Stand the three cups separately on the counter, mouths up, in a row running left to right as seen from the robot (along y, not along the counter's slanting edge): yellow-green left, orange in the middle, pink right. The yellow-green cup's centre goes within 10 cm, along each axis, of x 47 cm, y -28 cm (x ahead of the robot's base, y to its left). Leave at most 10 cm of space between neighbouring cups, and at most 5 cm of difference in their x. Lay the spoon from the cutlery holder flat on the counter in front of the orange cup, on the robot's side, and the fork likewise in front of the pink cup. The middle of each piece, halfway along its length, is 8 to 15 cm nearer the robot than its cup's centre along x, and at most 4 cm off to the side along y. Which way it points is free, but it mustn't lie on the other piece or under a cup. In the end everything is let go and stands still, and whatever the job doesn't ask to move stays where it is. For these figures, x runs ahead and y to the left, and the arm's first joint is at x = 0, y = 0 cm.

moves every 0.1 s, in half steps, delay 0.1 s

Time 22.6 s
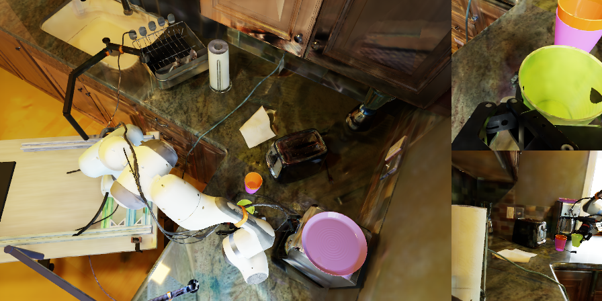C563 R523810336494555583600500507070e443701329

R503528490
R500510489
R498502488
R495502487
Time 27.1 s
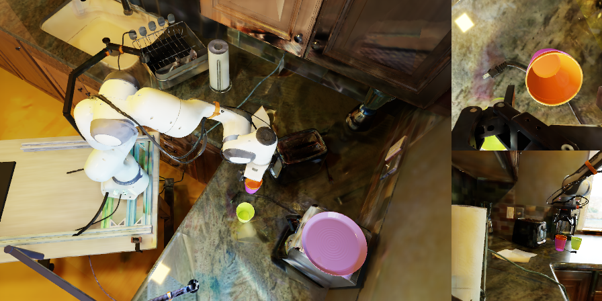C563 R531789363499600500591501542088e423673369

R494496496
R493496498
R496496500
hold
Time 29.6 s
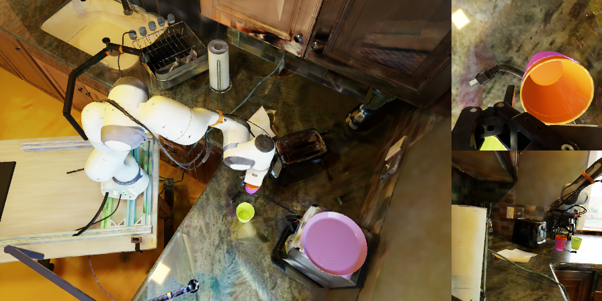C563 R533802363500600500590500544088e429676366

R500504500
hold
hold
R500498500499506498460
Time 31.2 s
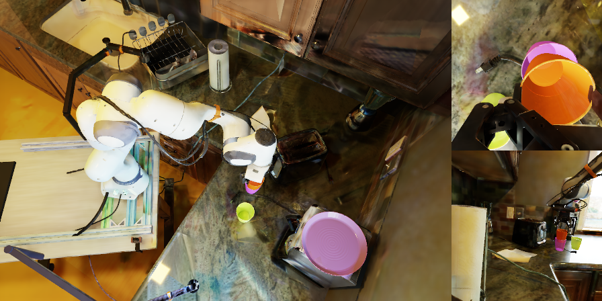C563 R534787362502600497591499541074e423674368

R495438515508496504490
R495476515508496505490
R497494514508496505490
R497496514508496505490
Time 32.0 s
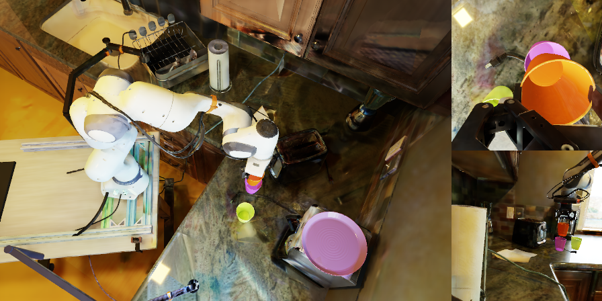C563 R532779363501600499591500542074e419672370

R504500500
hold
hold
hold
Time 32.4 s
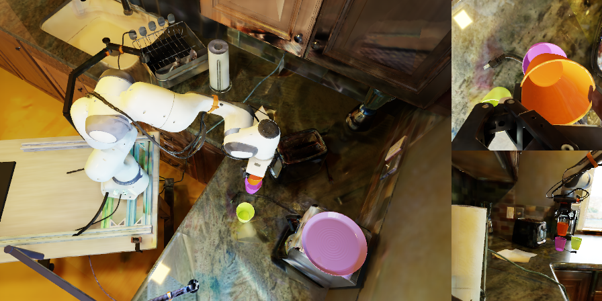C563 R533779364500600500591500543074e420672370

hold
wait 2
R496482467500492500490
R494464436500482500490
R490460386500468500490
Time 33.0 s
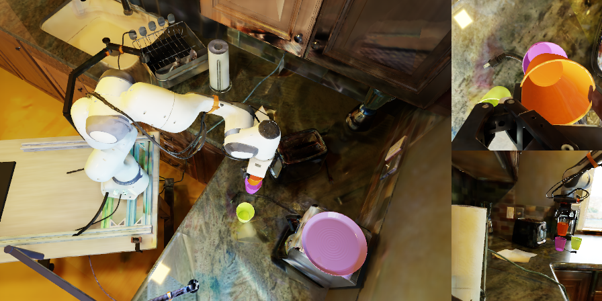C563 R533778361500600500589500546074e420672369

R484462352499458498490
R481474332501452497490
R477484327502448499490
R480490330500446500490
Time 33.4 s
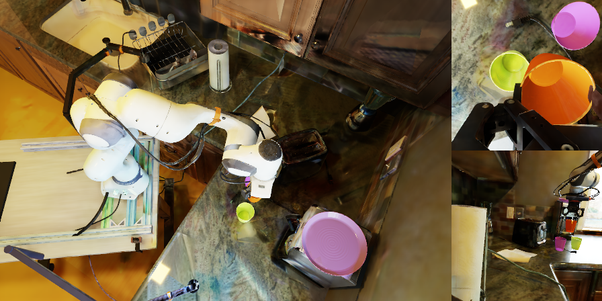C563 R531774336501600500576500565074e420672365

R486496335500446500490
R491512337500446500490
R496526338500446500490
R498574368501456502490
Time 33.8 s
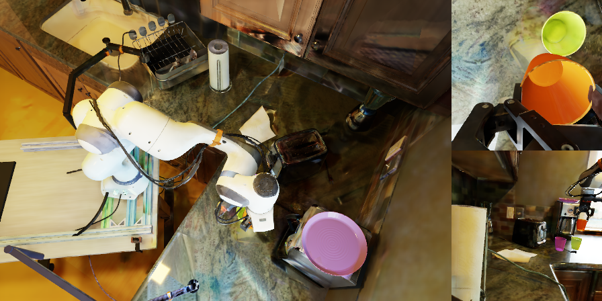C563 R527774310501600500555500583074e422674359

R503616399500466500490
R513644444500480500490
R518654474499488498490
R516630492497494497490
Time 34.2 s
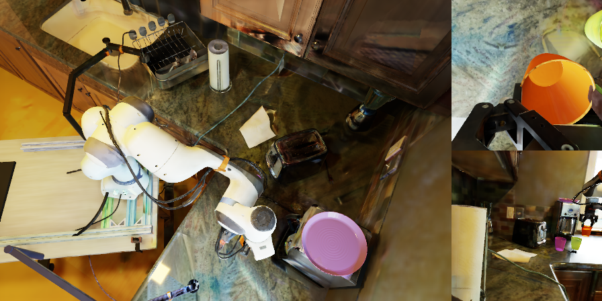C563 R526791298499600502544498590074e429679351

R511604496496496495490
R506570498494496496490
R503546497494498496490
R501524497492498496490
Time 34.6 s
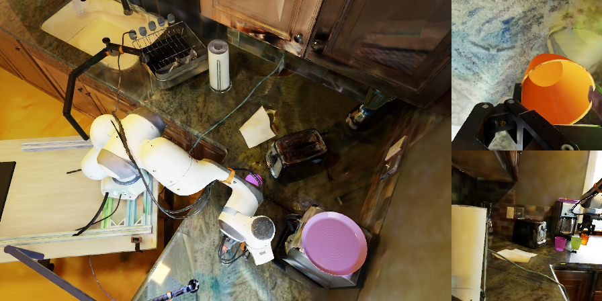C563 R527806298499600504543497590074e435684347

R499510498492498496490
R499504498492498496490
R497504499492498496490
R497504497492498496490
R497504497493498498490
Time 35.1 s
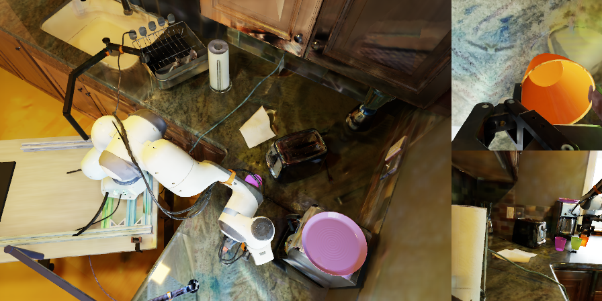C563 R528807298500600503543497590074e436684347

R495502498493498498490
R491502499
R491502499
R491502499
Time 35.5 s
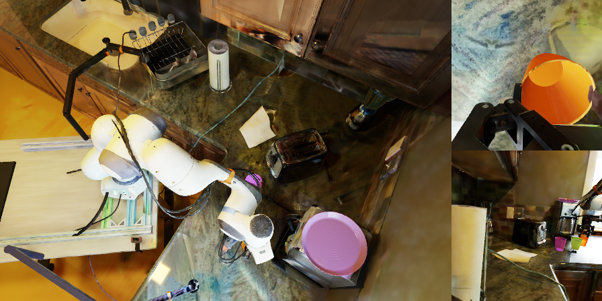C563 R528807298501600501542499591074e435684347

R493502498
R493502498
R496502500
hold
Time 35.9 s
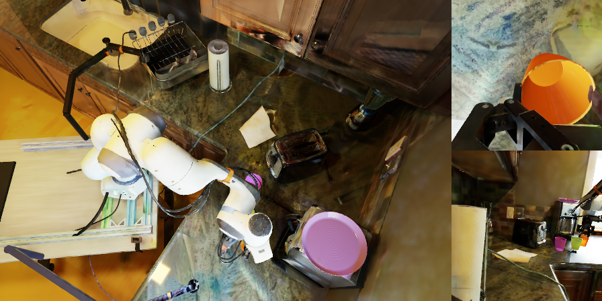C563 R528807297501600500542500591074e435684348

hold
R498502501503500501515
R498500501503500501515
R498500501503500501515
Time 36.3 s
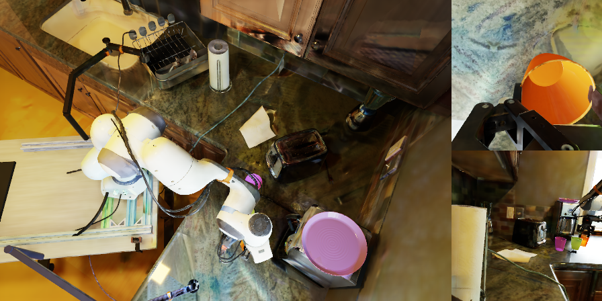C563 R527807297501600500542500591080e435684348

R502498499503500501508
R508494499
R508492499
R508492499
R508492499
R508494499
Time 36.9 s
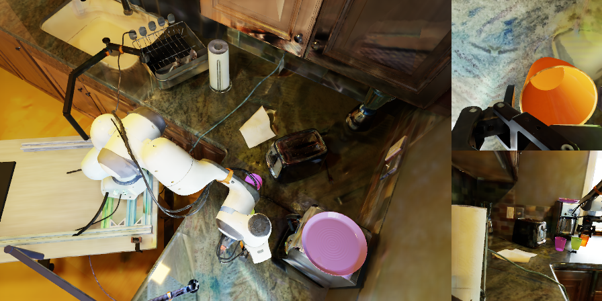C563 R527807297500600500542500591088e435684348

R506498500
R504500500
R503504503
R503504503
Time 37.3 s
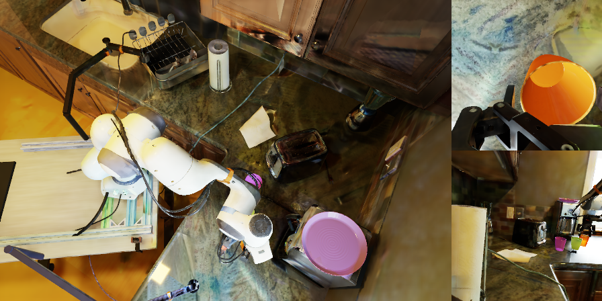C563 R527806297500600500542500591088e435684348

R503504501
R503504501
hold
hold
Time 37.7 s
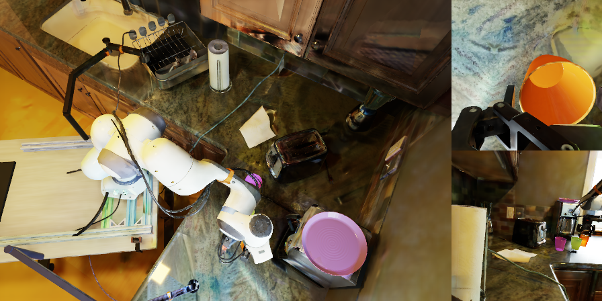C563 R527807297500600501542500591088e435684347

R503472501
R503444501
R502404516
R498374535499498498500
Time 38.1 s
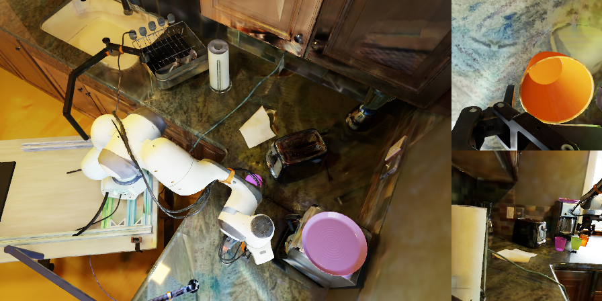C563 R529803297500600501542499591088e434683349

R498398588497494499500
R499434637497490499500
R500476673498490501500
R495502689498490501500
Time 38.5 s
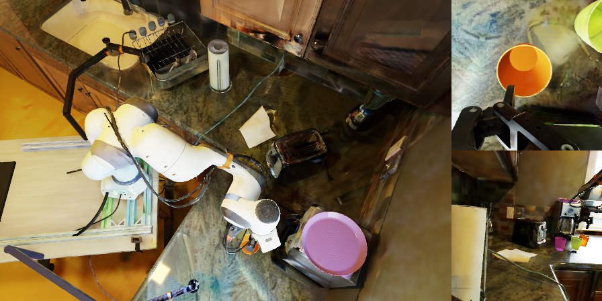C563 R532790312501600501537498593088e430679354

R492510686498492501500
R492508676496492500500
R493506667495492498500
R496504661494492496500
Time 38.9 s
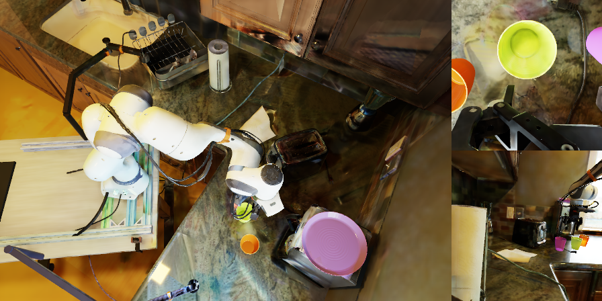C563 R534792341498600503529498596088e429677362

R496502640493494494500
R495502619493496494500
R491500569493500494500
R488500526493502494500
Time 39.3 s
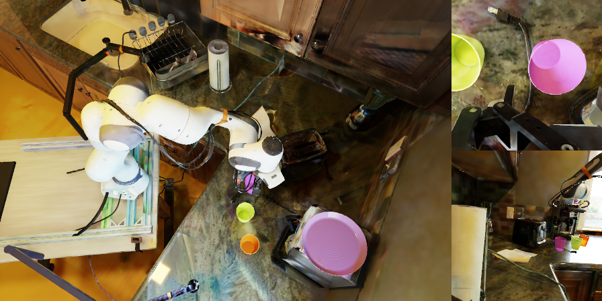C563 R536793364498600504524497597088e429676366

R486498497492504495500
R486498486492504495500
R487496488492504495500
R487496488492504495500
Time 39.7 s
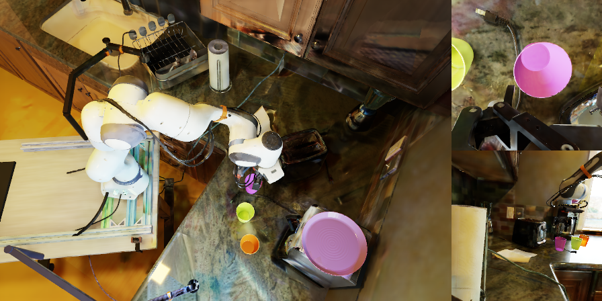C563 R536793365499600504525497597088e428676367

R487496488492504496500
R489496493495502498500
R493498498
hold
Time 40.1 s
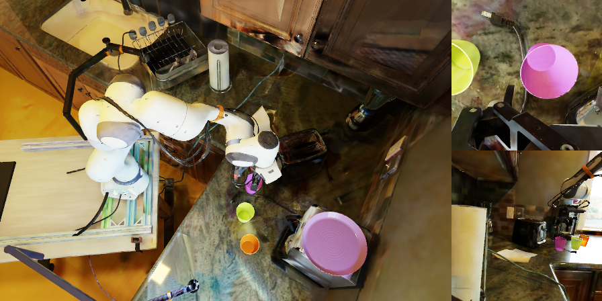C563 R534793363500600501526499597088e426675368

hold
R504502500
R504502500
R504502499
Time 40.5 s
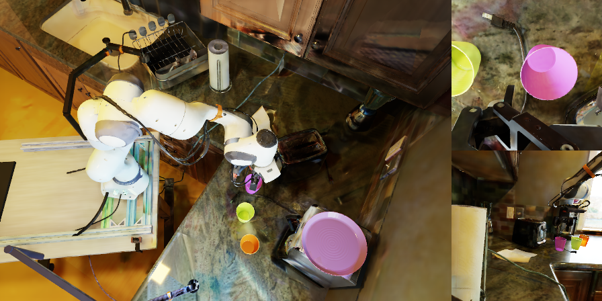C563 R534793363501600500526500597088e426675368

R504502500
R504502500
R504502500
R504502500
R504502500
R501532502
R494564502
R494584502
R492590501
R496574501
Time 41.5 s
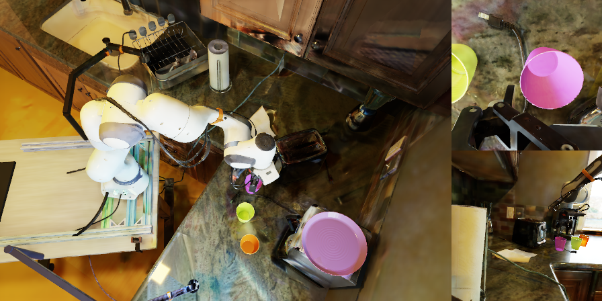C563 R533802363500600501525499597088e429676367

R498556501
R500532500
R497516499
R497504499
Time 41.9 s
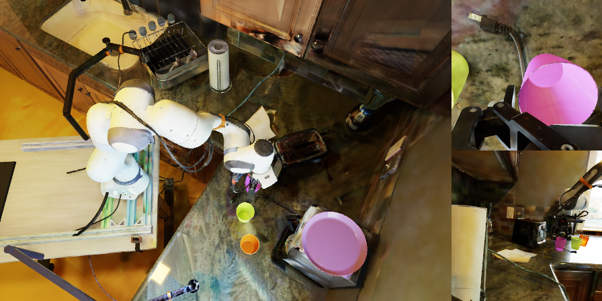C563 R533809363500600501525499597088e433678366

hold
hold
R497500499500502500460
R497500499500500500460
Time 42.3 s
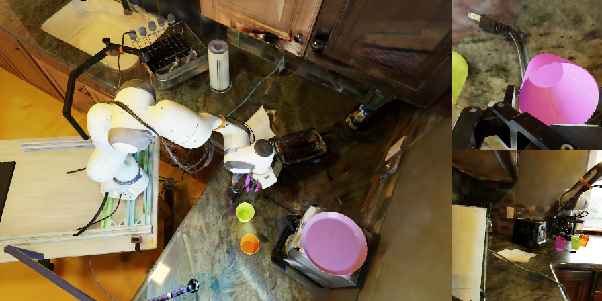C563 R533809363500600501526499597085e433678366

R496500500500500500460
R496500500500500500460
R496500500500500500460
R496500500500500500460
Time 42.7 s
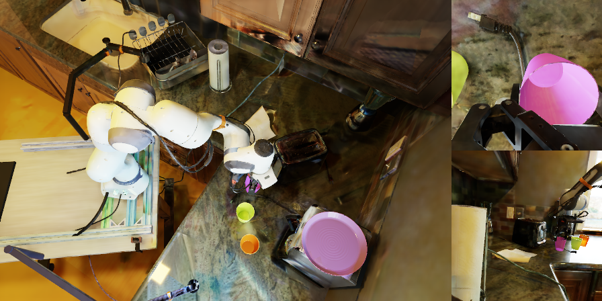C563 R533809363500600501526499597078e433678366

R496476500
R496452500
R496418500
R494388500
R492404503
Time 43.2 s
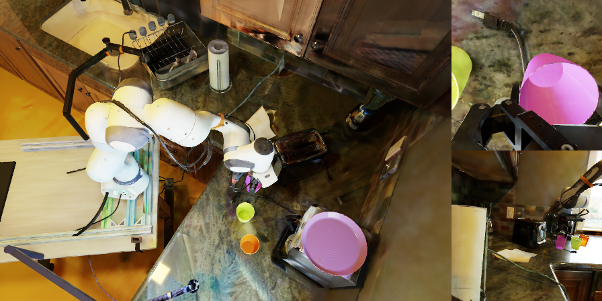C563 R534802362502600499526500597078e430677367

R494432507
R493464511506500504490
R495486515506500504490
R500496513506498504490
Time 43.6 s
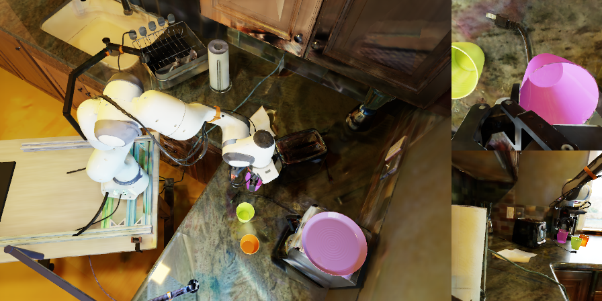C563 R533794362501600499527501596078e425674368

R503496509
R506496504
R507498502
R506502500
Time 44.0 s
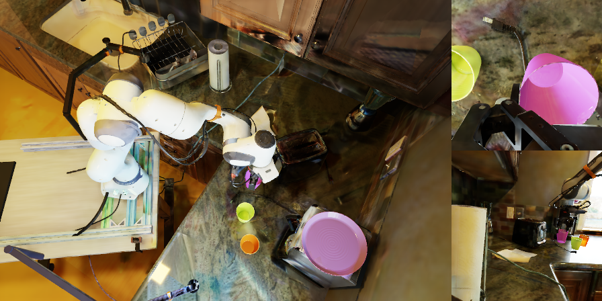C563 R533793363500600500526499597078e425674368

R504504499
R502506499
R502504499
hold
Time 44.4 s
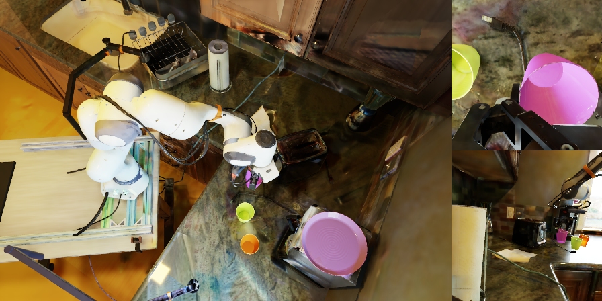C563 R533794364500600501526499597078e426674368

hold
hold
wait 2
R476474486
R451448476
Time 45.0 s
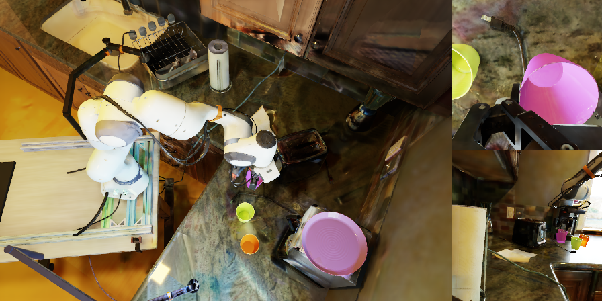C563 R533794363500600501526499597078e424674368

R422416444
R399392416499498498490
R402398378497496497490
R414414353497494497490
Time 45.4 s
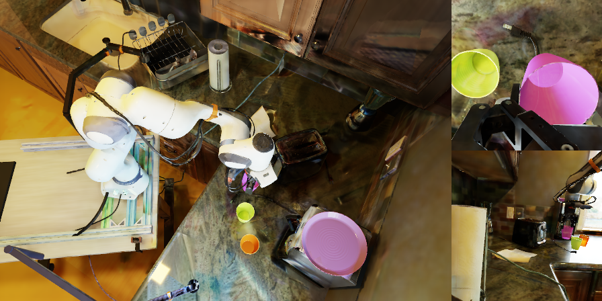C563 R525782352499600501525499597078e417671369

R445448339499494498490
R473478333500492500490
R497496331502492499490
R516504330500492500490
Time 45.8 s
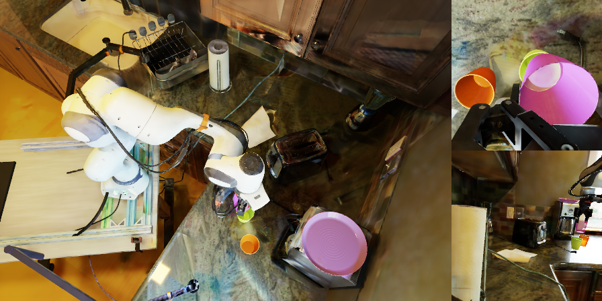C563 R518774326501600500521500598078e412670367

R529508325501492502490
R535508323501492502490
R538508320501492502490
R540506319501492502490
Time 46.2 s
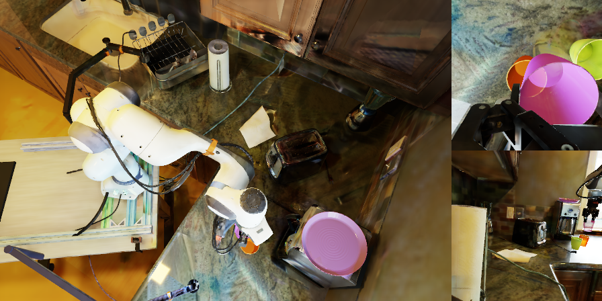C563 R521774299501600500518500598078e420674358

R541512321501492502490
R542520320501492502490
R545566349501492502490
R546608376501494502490
